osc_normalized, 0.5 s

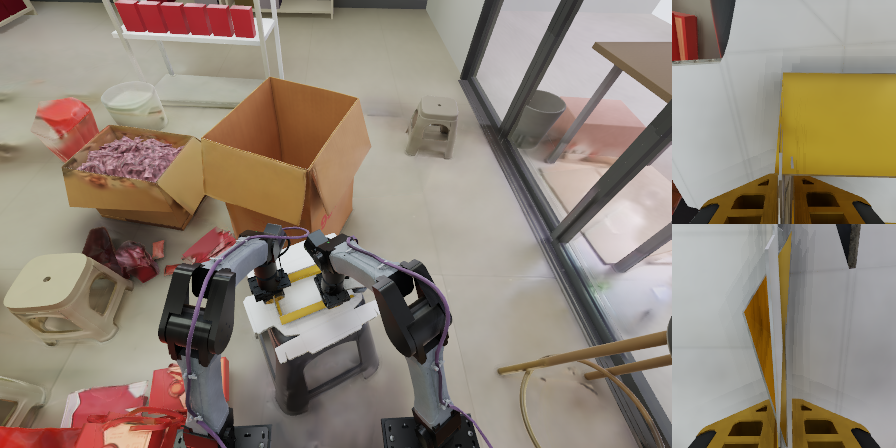R 325 -19 529, -3 5 -100, -94 -35 1, 3. L 342 142 523, -7 -1 -100, 35 -94 -1, 3. Camera -65 -1 1345, 63 -4 -77, -5 -100 2

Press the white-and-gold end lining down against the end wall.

[-0.012, 0.008, -0.002, 0.003, 0.019, -0.006, 0.09, 0.000, 0.007, -0.006, -0.001, 0.001, -0.003, 1.00]
